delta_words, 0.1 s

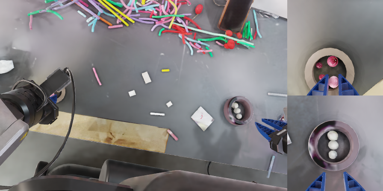R 572 758 58, -20 88 42, 90 0 43, 22. L -29 831 129, 33 88 33, 72 0 -70, 11. Camera 855, 26 95 16, 96 -27 0

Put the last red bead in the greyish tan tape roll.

R right 0 open 1 L right 2 down 3 away 2 tipaway 0 open 13
